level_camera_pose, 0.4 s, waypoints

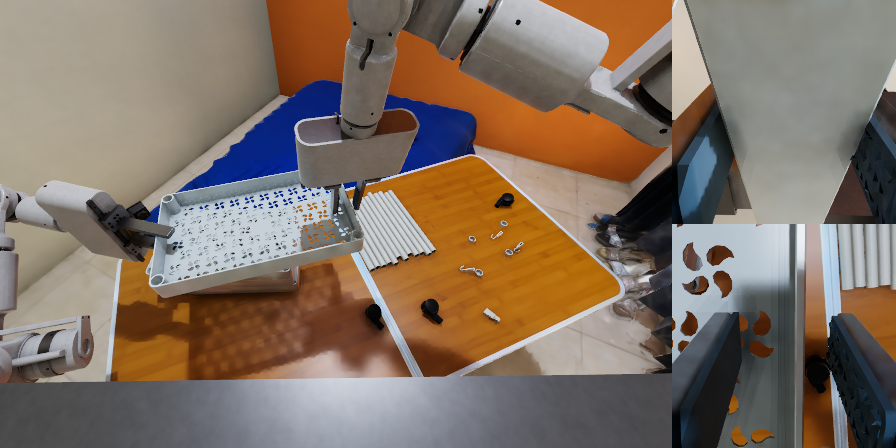R 16 386 363, -7 99 15, 97 3 25, 32. L -276 389 286, 97 1 -23, 1 -100 1, 34. Base. Camera 668, 0 77 63, 100 0 0
R504596341493599515597503525032 L431597321597501477501400501034 B500500500

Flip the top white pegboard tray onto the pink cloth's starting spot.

R504596341496598517597499525000 L431597321597500477500400501000 B500500501
